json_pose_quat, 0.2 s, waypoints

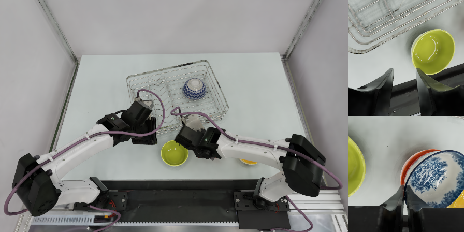R 192 -93 88, 58 -2 -82, 37 -89 28, 4. L 204 111 128, 41 -30 -86, -16 -95 25, 35. Camera -176 -5 945, 51 3 -86, 1 -100 -3
{"right": {"position": [0.192, -0.093, 0.088], "rotation": [0.079, 0.927, 0.222, 0.291], "gripper": 0.004}, "left": {"position": [0.204, 0.111, 0.128], "rotation": [0.141, 0.964, -0.052, 0.218], "gripper": 0.035}}

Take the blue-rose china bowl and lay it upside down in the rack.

{"right": {"position": [0.194, -0.088, 0.141], "rotation": [0.062, 0.927, 0.216, 0.300], "gripper": 0.000}, "left": {"position": [0.216, 0.108, 0.151], "rotation": [0.229, 0.948, -0.037, 0.218], "gripper": 0.041}}
